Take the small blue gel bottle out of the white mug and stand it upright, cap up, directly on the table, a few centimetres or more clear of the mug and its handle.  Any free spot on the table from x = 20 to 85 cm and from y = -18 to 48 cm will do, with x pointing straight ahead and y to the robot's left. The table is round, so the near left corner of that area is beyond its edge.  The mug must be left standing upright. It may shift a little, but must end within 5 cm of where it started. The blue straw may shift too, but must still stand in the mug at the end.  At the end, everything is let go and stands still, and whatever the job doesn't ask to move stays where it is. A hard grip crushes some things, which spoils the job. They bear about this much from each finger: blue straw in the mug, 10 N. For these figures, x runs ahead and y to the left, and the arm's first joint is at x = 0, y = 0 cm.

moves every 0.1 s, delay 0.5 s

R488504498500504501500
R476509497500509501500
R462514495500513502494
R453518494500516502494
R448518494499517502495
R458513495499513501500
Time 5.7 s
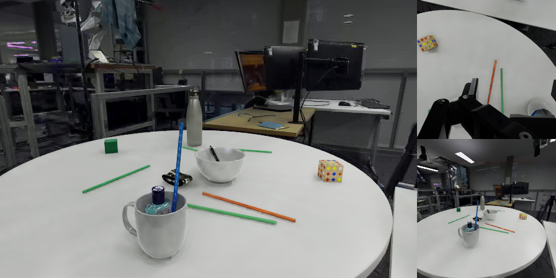C514 R554472363512599504460509409087e657419320

R458512495499513501500
R456512495499515502500
R451514494499516502500
R459511495499513502500
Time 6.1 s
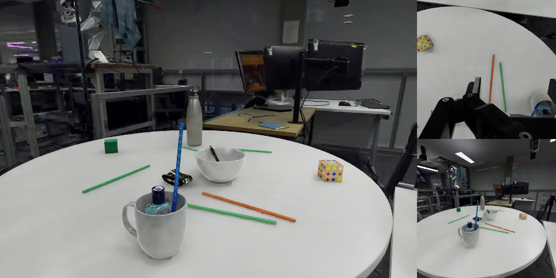C514 R546476361511599505450509414081e652417321

R458514494499514502492
R456515494498515502492
R452517493499516502494
R460514494498513502500
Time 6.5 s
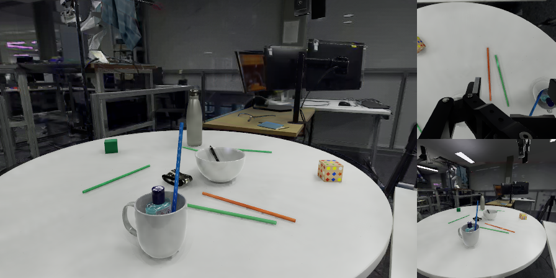C514 R535481360510599504440509421081e643413323

R458516494498513502500
R457518495498515502500
R453520494499516503500
R461516495499513502500
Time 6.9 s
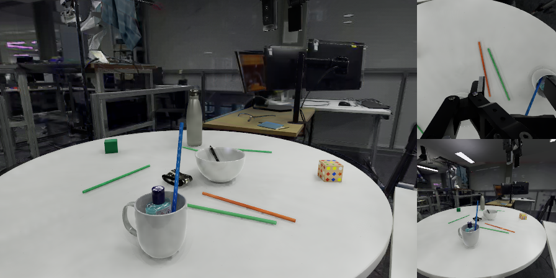C514 R525486359509600503430509429073e635411326

R461519496499513501492
R460521498500514501492
R455524499501516502493
R463520499501513501500
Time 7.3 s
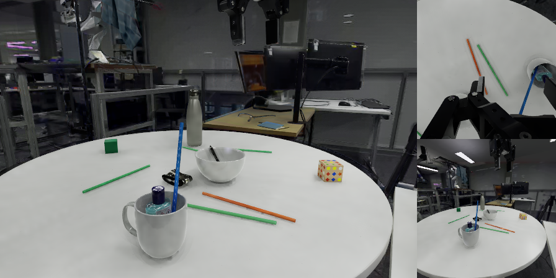C514 R514491357507600502421507439073e626409330

R463522499501513501500
R462524499501514502500
R458528499501515502500
R466523499501512502500
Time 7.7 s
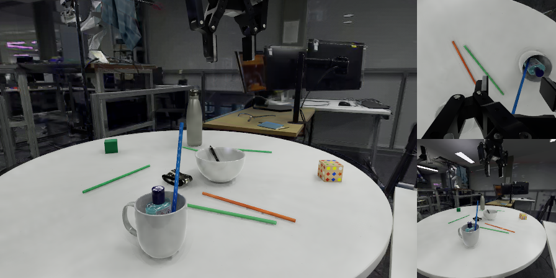C514 R504497355506600500414505449065e617409335

R467527499500513501495
R466530499501514502495
R464535498501516502500
R470529497501512502500
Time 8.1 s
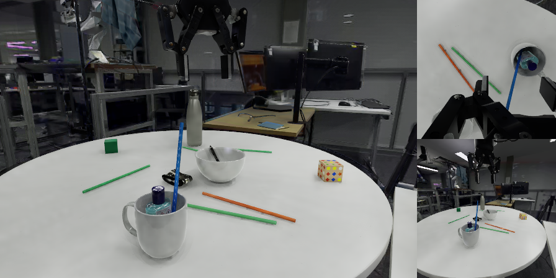C514 R495505354504600500408504461065e608410341

R473532496500512502500
R475533497500513502500
R477533498501513502500
R480532499501512502500
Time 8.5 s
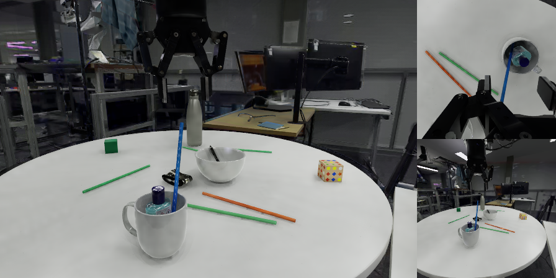C514 R487513353503600500404503473060e600412346

R484523500501509501500
R487519501501507501500
R489515502501506501500
R491514502502505502500
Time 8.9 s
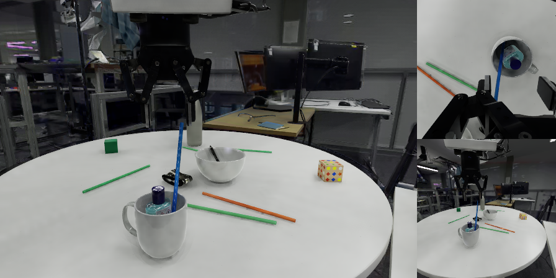C514 R480523352501600499401501485060e592415351

R492513502502505502500
R493512502502504501500
R495511502502504501500
R495511502501504501500
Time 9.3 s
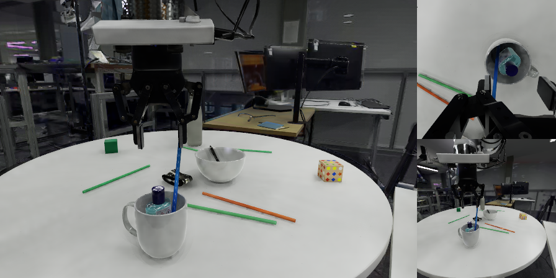C514 R477531351501600499400501493060e587418354

R495511502501504501500
R496509503502503501500
R496506503502502501500
R496503502
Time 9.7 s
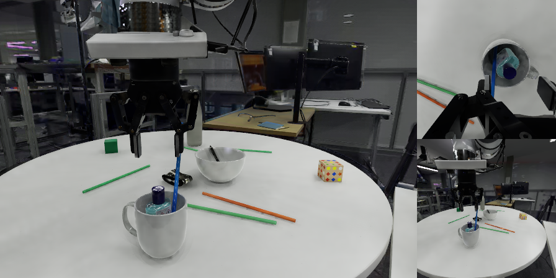C514 R476534351500600499400500497060e585419354

R497501502
R497500502
R497500503
R497500502
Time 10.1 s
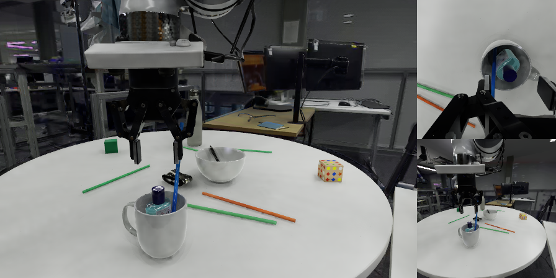C514 R476537351501600499400501499060e583420355

R498500501
hold
hold
hold
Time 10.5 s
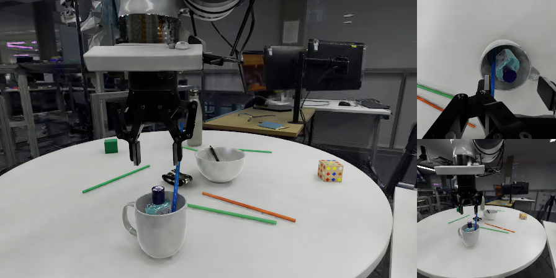C514 R475538351500600499400500499060e583421355

hold
R500513503
R499525506
R500536507
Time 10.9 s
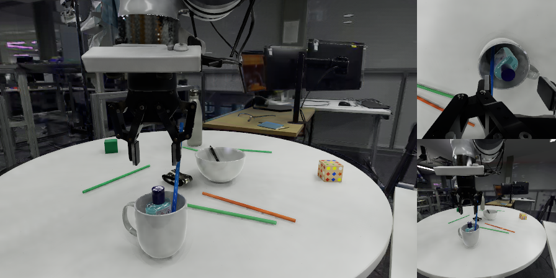C514 R475538352500600501400500500060e582421355

R501543506
R502539503
R502532500
R502520499
R502512499
R502506499500500501490
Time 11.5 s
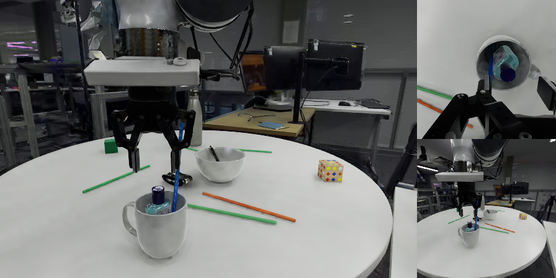C514 R474543354499600501400499500060e580422356

R502503500500500501490
R503502500500500500486
R504502500500500500494
R504502499500500500489
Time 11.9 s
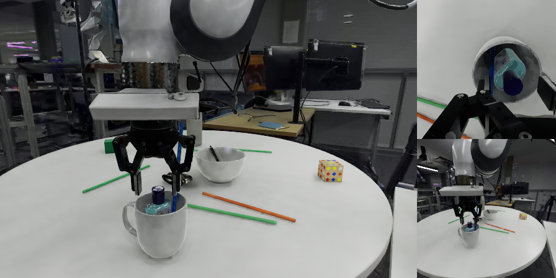C514 R474553354500600500400500500060e576426359

R504502499500500500494
R504502499500500500460
R504502500500500500462
R503501500500500500464
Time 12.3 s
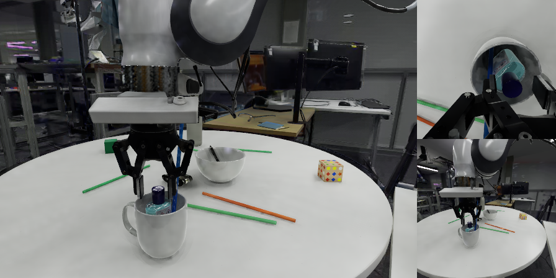C514 R474554354499600500400499500046e575427359

R502500500500500500474
R502499500500500500477
R502499500500500500477
R502499500500500500477
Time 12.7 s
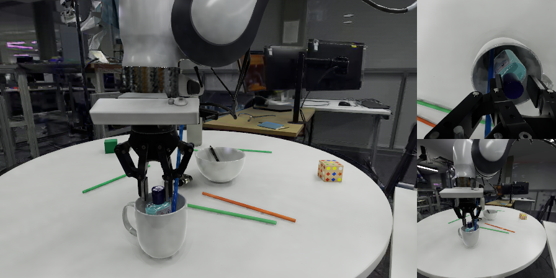C514 R474554354499600500400499500030e575427359

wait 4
R501494501
R501489501
R501478501
R501467501
R501453500
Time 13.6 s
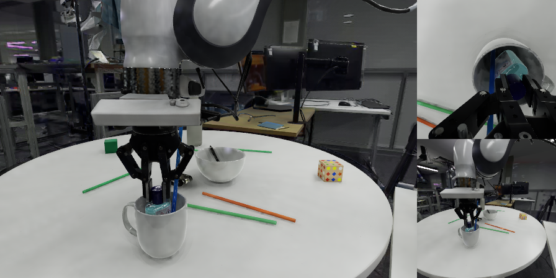C514 R475554354499600500400499500023e575426359

R503444498
R503438497
R502435496
R501441496498498498490
R500447496497498498490
R500464495497498498490
